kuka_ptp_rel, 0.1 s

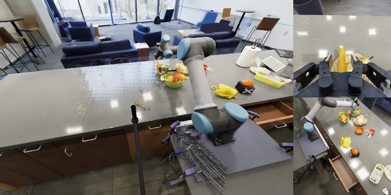R joints -182 -37 59 -142 -90 -1, 915 109 147, 50 -1 -87, -1 -100 0, 45. Camera -269 543 721, 71 -17 -68, -24 -97 0

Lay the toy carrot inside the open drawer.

PTP_REL {A1 -0.05, A2 0.40, A3 0.12, A4 -0.54, A5 0.13, A6 -0.24}
GRIP(44.8)
